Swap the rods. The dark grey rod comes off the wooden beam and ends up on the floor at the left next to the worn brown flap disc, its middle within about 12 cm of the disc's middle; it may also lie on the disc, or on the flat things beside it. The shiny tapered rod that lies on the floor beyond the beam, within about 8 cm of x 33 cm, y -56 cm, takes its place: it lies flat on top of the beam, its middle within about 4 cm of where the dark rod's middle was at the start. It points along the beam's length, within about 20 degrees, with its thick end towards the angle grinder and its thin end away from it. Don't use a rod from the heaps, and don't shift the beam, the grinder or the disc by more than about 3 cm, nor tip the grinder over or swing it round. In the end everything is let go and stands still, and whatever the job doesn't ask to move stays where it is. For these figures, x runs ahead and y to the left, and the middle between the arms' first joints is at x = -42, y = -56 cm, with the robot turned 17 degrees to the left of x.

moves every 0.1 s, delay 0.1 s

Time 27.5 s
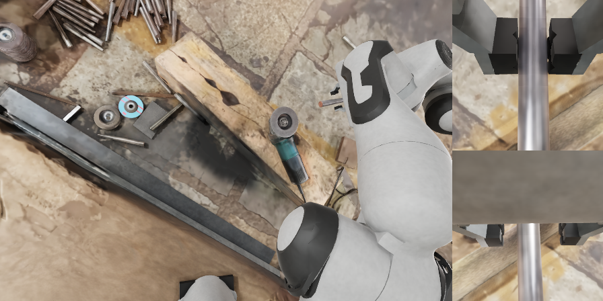C573 R647652311444582488479500598013e757583235 L633653307491600497521499402040e566567218

L503503500
hold
hold
L499499499
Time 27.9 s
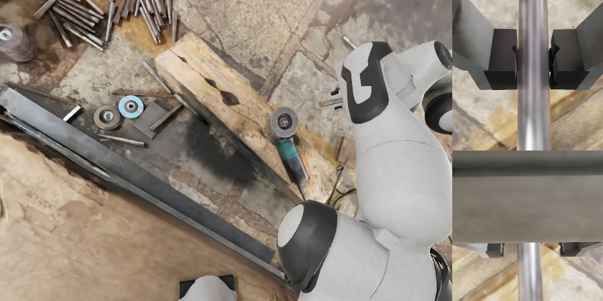C573 R647652311444582488479500598013e757583235 L634654308491600497521499402040e567568219

L499498499
hold
hold
hold
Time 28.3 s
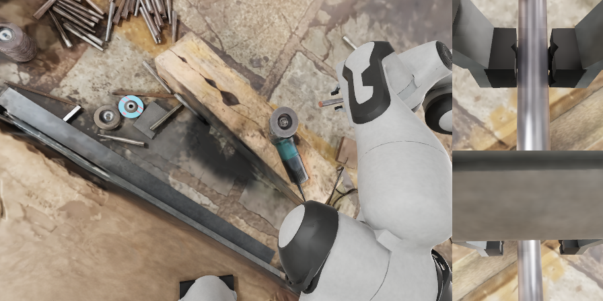C573 R647652311444582488479500598013e757583235 L634654308490599498522500402040e567568219

hold
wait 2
L500500498500501500460
L500500497500501500460
L501500498500500500476
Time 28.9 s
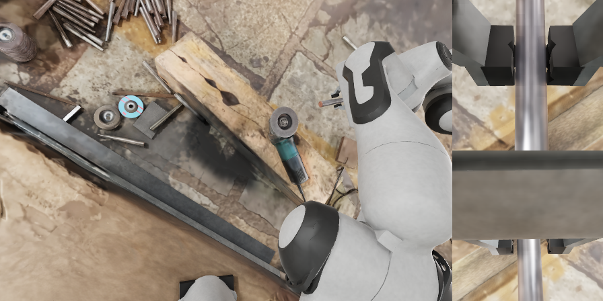C573 R647652311444582488479500598013e757583235 L633654307489599498521500402016e567568218

L501500499500500500484
L501500499500500500484
L501500499500500500484
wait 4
R500500501500500500538
R501500501500500500538
R501499501500500500533
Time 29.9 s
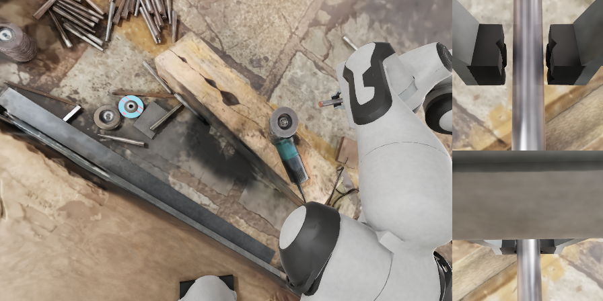C573 R647652311444582488479500598039e757583235 L634654306489599497521500402016e567567218

R501499498499500500511 L499498502
R507489500 L489489500
R514480502 L481481497
R523475503 L473476494500491499490
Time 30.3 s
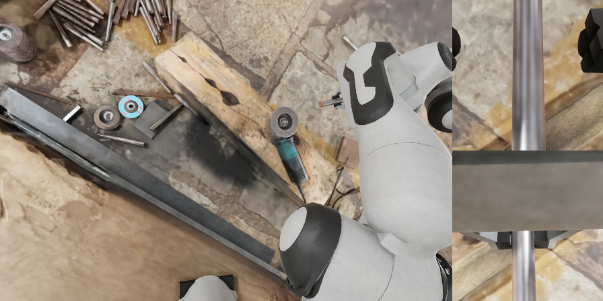C573 R649648312444582488480500598050e759581234 L630650306489599498521500402016e565564217

R525477502 L472478494500483499490
R524484502 L472487496500482500490
R523486502 L472490497500482500490
R522489502 L472493498500481500490
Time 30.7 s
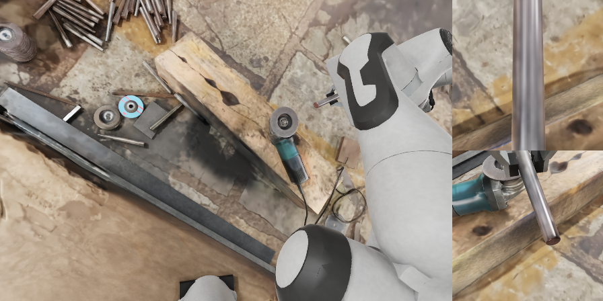C573 R659640314444582488480500598050e765576232 L618643305490599495546500411016e559555213

R522490502 L472495499500481500490
R521493502 L474498500500482500490
R521494502 L475499501500481499490
R519495501 L474500501500481499490
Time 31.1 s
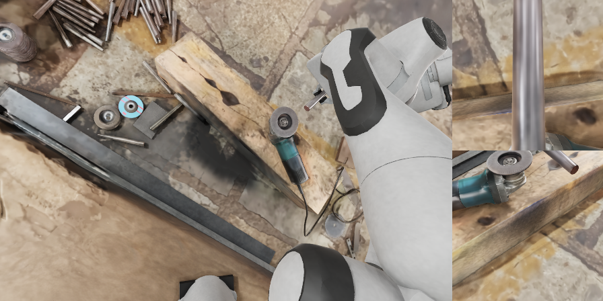C573 R668637316444582488480500598050e770574230 L607641305492599492569500428016e555550211

R518495501 L474501501500482500490
R516495501 L476502501500482500490
R515496501 L477503501500481500490
R513496500 L476503502500481500490
